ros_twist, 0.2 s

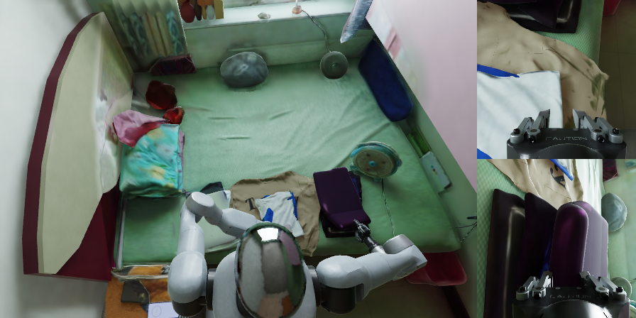R 332 -558 88, 87 27 -40, 42 0 91, 36. L 259 -207 65, 10 -50 -86, -98 -20 0, 37. Camera -23 49 1462, 49 1 -87, -2 -100 -2

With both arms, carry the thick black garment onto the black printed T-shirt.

right_twist: {linear: {x: -0.005, y: -0.001, z: -0.019}, angular: {x: 0.00, y: 0.00, z: 0.00}}
right_gripper: {position: 0.000}
left_twist: {linear: {x: 0.000, y: 0.000, z: 0.000}, angular: {x: 0.00, y: 0.00, z: 0.00}}
left_gripper: {position: 0.035}
